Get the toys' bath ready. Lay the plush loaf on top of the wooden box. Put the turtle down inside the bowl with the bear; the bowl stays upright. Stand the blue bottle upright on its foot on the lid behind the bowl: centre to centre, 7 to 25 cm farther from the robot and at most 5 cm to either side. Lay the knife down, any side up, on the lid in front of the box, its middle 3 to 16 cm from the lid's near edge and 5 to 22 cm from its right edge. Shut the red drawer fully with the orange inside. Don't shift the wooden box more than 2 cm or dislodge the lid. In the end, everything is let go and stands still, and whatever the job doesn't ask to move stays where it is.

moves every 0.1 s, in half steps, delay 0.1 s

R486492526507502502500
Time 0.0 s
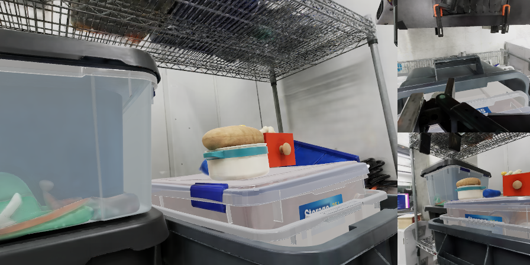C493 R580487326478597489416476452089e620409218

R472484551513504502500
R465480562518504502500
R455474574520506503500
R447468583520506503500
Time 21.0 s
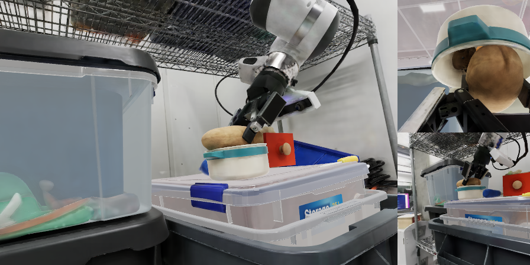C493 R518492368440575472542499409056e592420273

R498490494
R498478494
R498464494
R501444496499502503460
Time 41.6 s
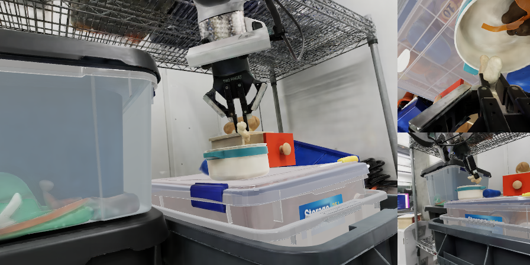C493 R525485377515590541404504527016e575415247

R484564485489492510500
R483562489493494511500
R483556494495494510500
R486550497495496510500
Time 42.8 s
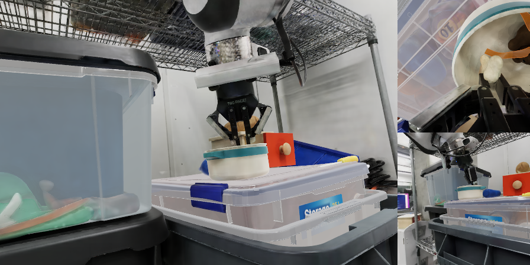C493 R525497376511593534402504521016e573416250

R488520496499500509500
R488520496499500509500
R490518497501500508500
R495512498
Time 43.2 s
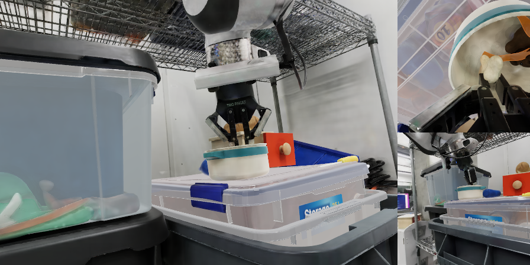C493 R524499375509594534402502521016e573416250

R499506496
R499500496
R499498496
R499496496
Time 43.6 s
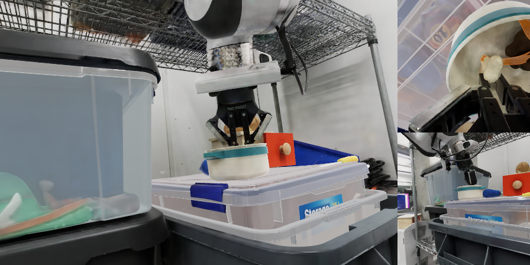C493 R523500376508594534402501521016e573416250

R499496496
R499496496
R499496496
R501498496
R501500496
hold
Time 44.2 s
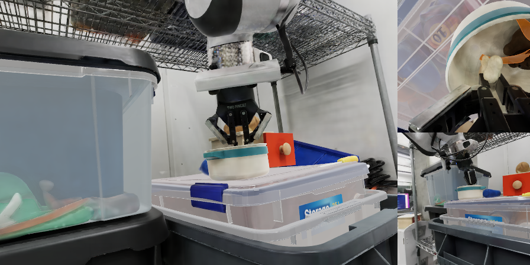C493 R523500375507594534402500521016e573416250

hold
hold
hold
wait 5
R503498501499500498518
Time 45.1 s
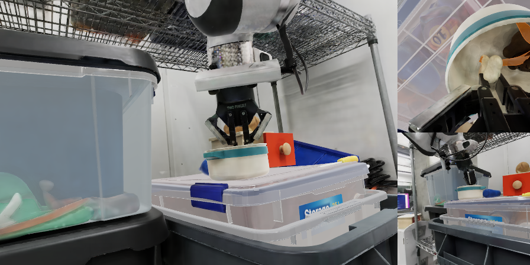C493 R523500375507594534402500521016e573416250

R503498501499500498518
R497462497502496499516
R493426492504490501507
R485412482513478502500
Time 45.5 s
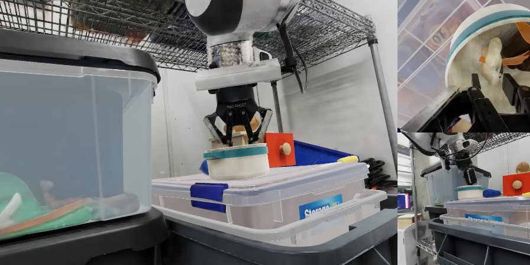C493 R522499375507593535402500519034e575415249

R482414473519468506500
R497440475524462506500
R515470482525458510500
R547494500521458511512
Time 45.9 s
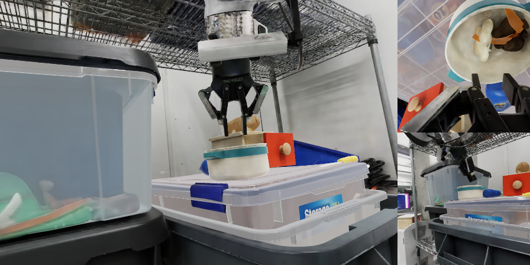C493 R521486374502588547400500504034e587411248

R566504512517460513512
R571504521515464512509
R575504530516464509500
R576504538517466506500
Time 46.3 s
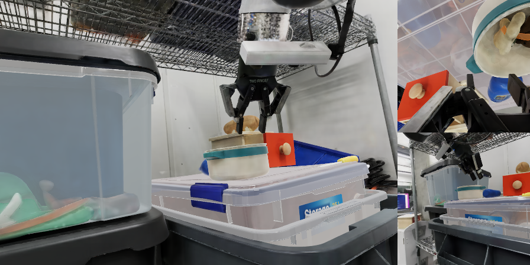C493 R530486377489583554401497485046e605409250

R578504546519466506500
R561502538516474503500
R560504542516474503500
R560506548518472502500
